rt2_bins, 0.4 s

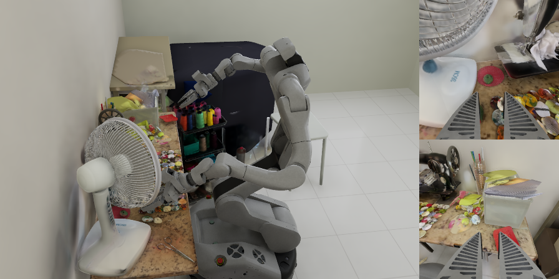R 283 -427 132, 81 15 -57, 18 -98 0, 35. L 483 297 63, 80 -14 -59, -17 -99 0, 51. Base. Camera 364 1553 1238, -10 -82 -56, -99 12 0

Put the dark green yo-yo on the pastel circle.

0 128 128 128 128 128 128 179 168 124 123 128 126 129 144 128 128 128
